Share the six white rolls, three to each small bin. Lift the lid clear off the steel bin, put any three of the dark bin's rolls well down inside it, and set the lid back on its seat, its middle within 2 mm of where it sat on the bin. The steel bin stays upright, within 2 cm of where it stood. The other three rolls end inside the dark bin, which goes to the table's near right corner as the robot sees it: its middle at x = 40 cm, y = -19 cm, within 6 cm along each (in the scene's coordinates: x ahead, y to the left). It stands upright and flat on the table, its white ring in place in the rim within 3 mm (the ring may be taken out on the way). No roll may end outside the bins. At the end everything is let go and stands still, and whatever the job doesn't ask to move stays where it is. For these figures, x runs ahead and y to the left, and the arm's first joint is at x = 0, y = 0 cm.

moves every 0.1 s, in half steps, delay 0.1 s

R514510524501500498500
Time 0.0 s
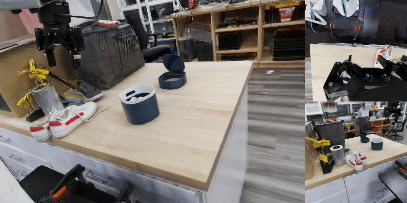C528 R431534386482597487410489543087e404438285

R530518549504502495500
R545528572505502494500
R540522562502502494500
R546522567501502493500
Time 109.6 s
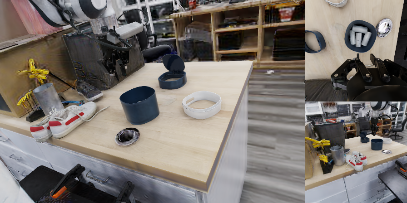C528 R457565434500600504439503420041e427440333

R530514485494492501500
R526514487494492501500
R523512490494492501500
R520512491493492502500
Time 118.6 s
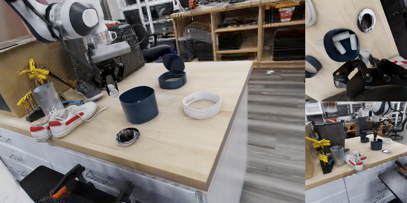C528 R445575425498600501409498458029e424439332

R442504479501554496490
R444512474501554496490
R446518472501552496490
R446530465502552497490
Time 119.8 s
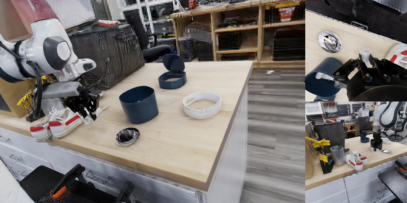C528 R422591410501600504403501523029e419438333

R491540493503518500490
R497536500502512501490
R502532507502508501490
R505526509
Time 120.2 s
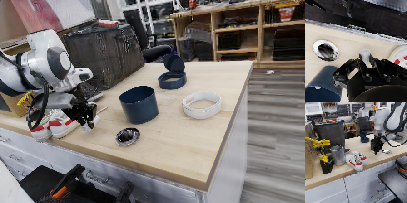C528 R420597407502600505405500530028e421440337

R507524511
R507522513
R507522513
R508522516
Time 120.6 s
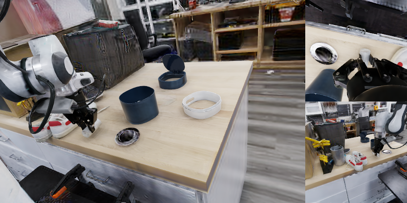C528 R419600406502600505405500531028e422441340

R509516517
R509512520
R511506522
R513504523
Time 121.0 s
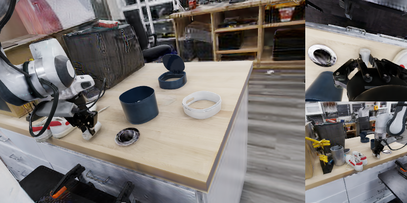C528 R419602405501600505405500532028e423442342

R513502523
R511502522
R508502519
R506504512
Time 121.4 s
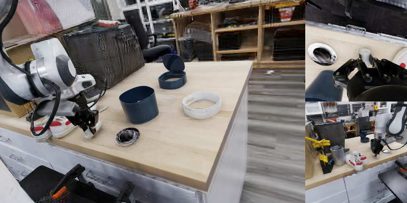C528 R420602407502600506405500532028e423443343

R503504505
hold
hold
R501498496
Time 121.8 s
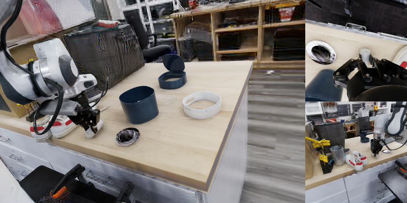C528 R420603408501600506405499532028e423444344

R501496496
R501496496
R501496496
R501496496
R500496497
R500496497
R501496498
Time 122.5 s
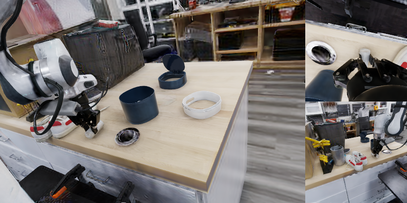C528 R420603408502600505405500532028e424444344

R501496498500500500515
R500496500500500500515
R500496500500500500515
R498498499500500500509
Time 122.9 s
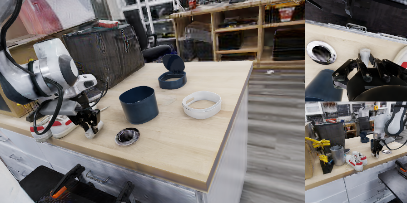C528 R420603408502600505405500532038e423444344

hold
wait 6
R502500501485502506500
R504502508471502510500
R507500521460500514500
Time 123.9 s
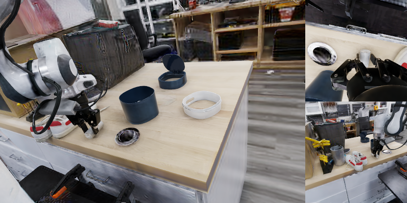C528 R420603407501600501406501533043e424443344

R508500535455498518500
R504506539454498522500
R499514540452498525500
R496522540450498527500
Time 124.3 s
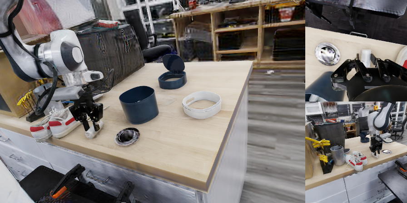C528 R422600407497598478406505533043e427445346

R495526542449500528500
R495528545451500530500
R498528544451502530500
R501530544449502528500
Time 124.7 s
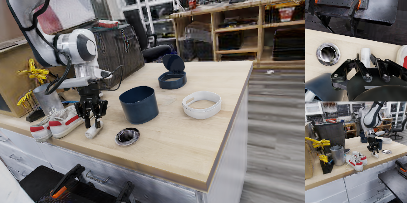C528 R422599409489588454405505532043e433454356

R502530542450502527500
R504532544450502527500
R501534544449502526500
R501534544449502526500
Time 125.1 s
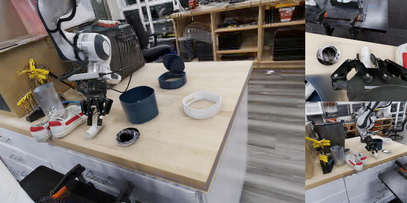C528 R423598411480572433405503531043e439468368

R502536545450502524500
R502538540465504518500
R503540538465504518500
R504534537461504520500
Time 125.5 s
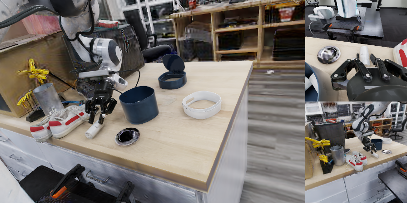C528 R423598414475552419405503531043e441486378

R504532534469502516500
R502538530483502512500
R500542523492502507500
R500534516
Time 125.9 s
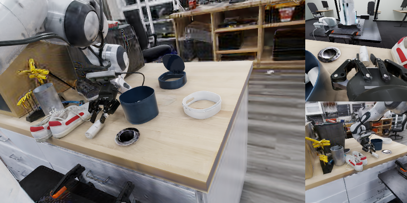C528 R424598416472538412405502531043e440502383

R502526514
R501524511
R503522510
R502518507
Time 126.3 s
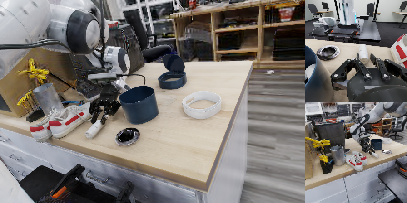C528 R424600418471537412405501532043e438507384

R502510504
R500502503
hold
R502494501
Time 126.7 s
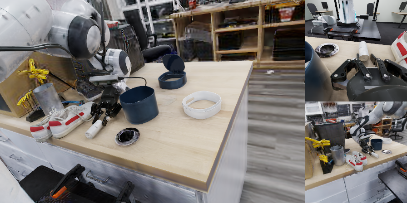C528 R424603418470537412405500532043e438510385

R501496498
R500496497
R500498497
R501498496
R500498497
R501498496
R501498496
R500498497500500500460
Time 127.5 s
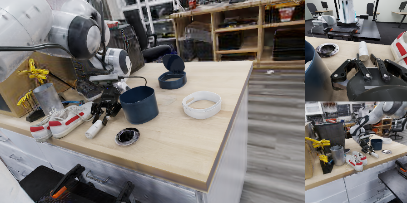C528 R424602419470537412405500532043e438510385

R501498496500500500460
R501498496500500500460
R500498497500500500468
R500498497500500500473
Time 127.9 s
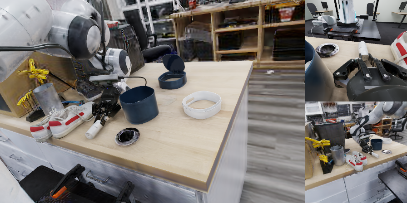C528 R424602419470537412405500532027e438510385

R501498498502500501473
R501498498502500501473
hold
hold
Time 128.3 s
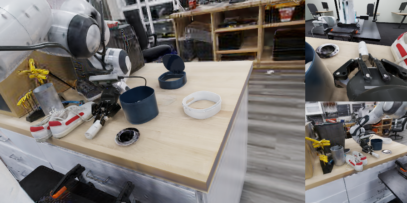C528 R424602418471537412405500532027e438509385

R500504503
R498506503
R495462506515500494490
R493418509527500491490
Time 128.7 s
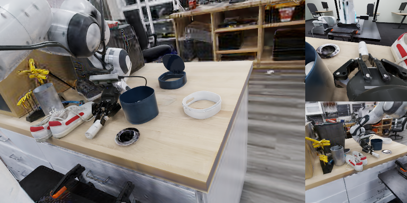C528 R424602418470537412405500532027e438506384

R491372508536498487490
R490338503542496485490
R485330496544496484490
R483338489544496484490
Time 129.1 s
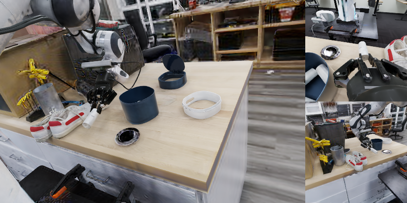C528 R423587423473554420405499531027e438487379

R471360492544494484490
R462380500545494485490
R446402516546492488490
R436418529546490488490
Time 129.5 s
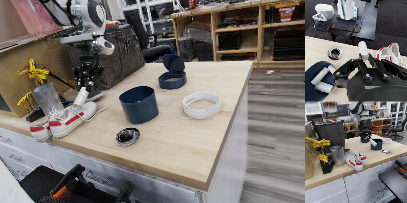C528 R420565425479572434404499529027e433461364

R429438541543488491490
R424454550540488491490
R430466549533488493490
R426474554531490494490
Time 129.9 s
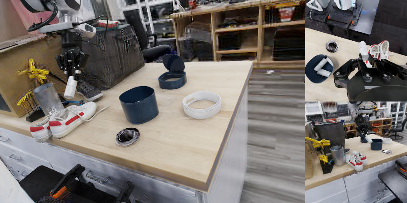C528 R410556431486586451403498523026e426450354

R424478560531490494490
R425480563532490495490
R422478566533490493490
R422476566535490492490
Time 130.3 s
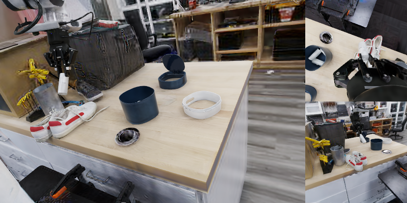C528 R400553438490593464402496517026e421447351

R425474565533490491490
R426474567533488488490
R425476568533488488490
R427476569533488488490
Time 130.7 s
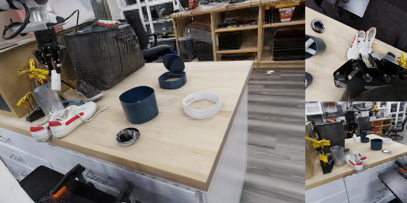C528 R389550447493598479401495511026e417446349

R424478570533490491490
R423478571533490491490
R425480571532490492490
R423482571529492492490
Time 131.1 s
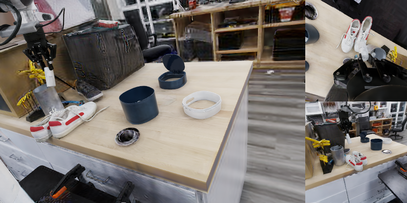C528 R378548456497600495400497505026e414446349

R419486573528494494490
R420490574527494496490
R436494564520496498490
R442496563517498498490
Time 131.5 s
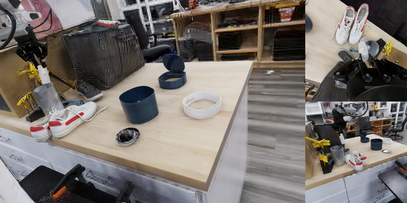C528 R368546462499600508400499501026e411446349

R449496564514498498490
R452496564512498497490
R454498561511498499490
R458498556510500500490
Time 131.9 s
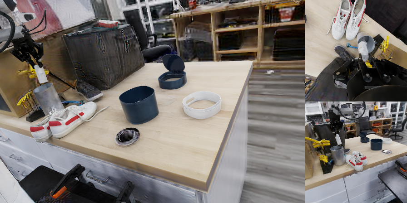C528 R363546466500599514400500499026e410447351

R463500553508500499490
R467498551508500499490
R467498548508500499490
R467498548508500499490
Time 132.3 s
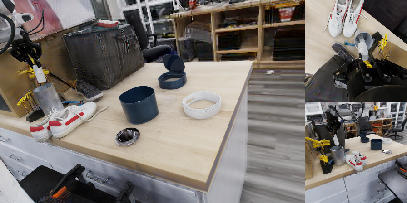C528 R359546469499599517400499498026e409448353

R468498546508500499490
R474498543507502498490
R479498537
R483498535
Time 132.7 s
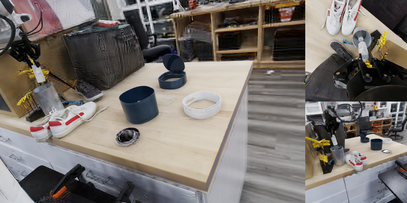C528 R357546471499598519400499498026e408449354

R484498533
R484496533
R484496533
R483496530
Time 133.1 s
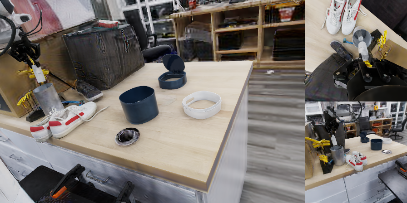C528 R357546472500598520400500498026e408450355

R488494524
R495490516
R501490508
R504490501
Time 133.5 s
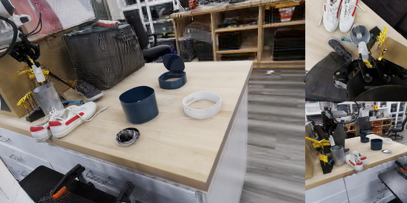C528 R355546475499598521400500499026e407452357

R504494495
R503498492
R502500491
R501500493
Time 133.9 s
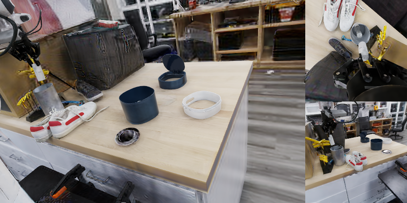C528 R355546476500598521400500499026e407452358

R502500494
R502498494
R502498494
R502498494
R502498494
R502498494
R502498494
R502500494
R504500495
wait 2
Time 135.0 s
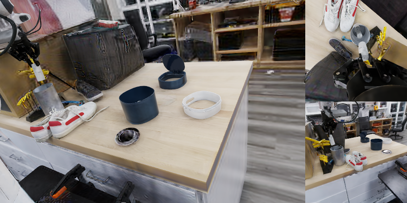C528 R355545475500598521400501499026e407452357

hold
hold
hold
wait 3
R496500502
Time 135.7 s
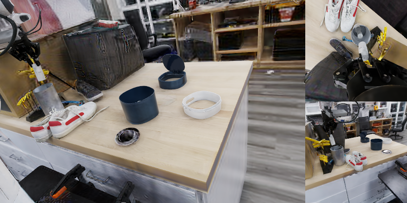C528 R356545475501598521400501499026e407451357

R502506491496506512490
R507510482494514521490
R511514473491522531490
R515514468491524534490
R512516466491522534490
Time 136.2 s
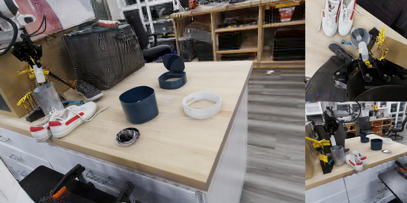C528 R357547473493598517401492507026e409451356

R508518468491520531490
R500528474492514527490
R492536484493508522490
R486544492492502519490
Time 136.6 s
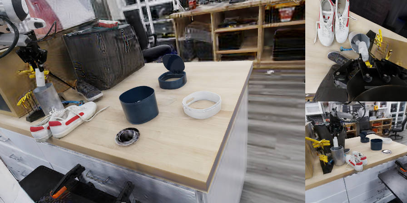C528 R360551469482597513404479519026e413449354

R480550499491500518490
R475556506491498518490
R473560512492498519490
R475558516492498519490
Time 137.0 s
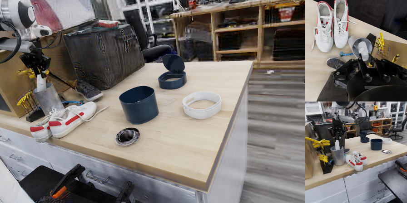C528 R360558466477597508406475522026e415451356

R475554518493498518490
R477542520495498516490
R477534523499498514490
R476526524500498513490
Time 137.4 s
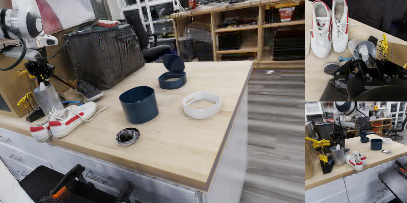C528 R360566465472596504407472523026e416454360

R476522524501498511490
R475520521503498505490
R475518521506498502490
R475520518508498496490
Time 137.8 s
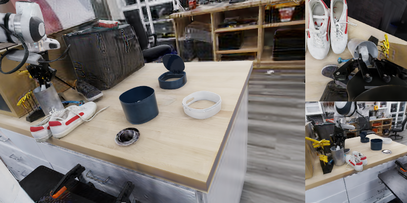C528 R359569466471596504407471523026e417456362

R476524514510496490490
R481528511510498485490
R485532506509498482490
R492538501509498482490
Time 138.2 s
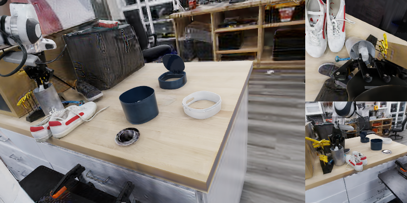C528 R356569467474596508406473520026e414456362

R495544496508498481490
R498548493508500481490
R498554486506500479490
R501552486504500485490
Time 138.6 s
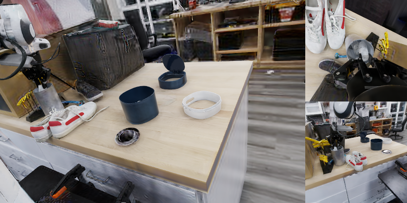C528 R354569469482597514404479518026e411455362

R504552483500500490490
R507552482497500495490
R508552483497500495490
R508552483495500496490
